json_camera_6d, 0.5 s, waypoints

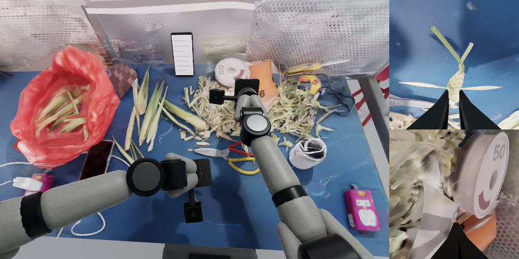R 160 -133 709, 9 -41 91, -2 -91 -41, 0. L -8 127 603, 4 22 98, -99 11 2, 10. Camera 638, -6 -45 -89
{"right": {"position": [0.160, -0.133, 0.709], "rotation": [-0.996, -0.016, 0.087, -0.022, -0.911, -0.411], "gripper": 0.000}, "left": {"position": [-0.008, 0.127, 0.603], "rotation": [0.101, 0.970, -0.220, -0.994, 0.108, 0.018], "gripper": 0.010}}

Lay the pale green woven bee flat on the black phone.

{"right": {"position": [0.161, -0.128, 0.712], "rotation": [-0.996, -0.020, 0.084, -0.015, -0.918, -0.397], "gripper": 0.000}, "left": {"position": [-0.009, 0.125, 0.601], "rotation": [0.108, 0.971, -0.215, -0.994, 0.113, 0.012], "gripper": 0.011}}
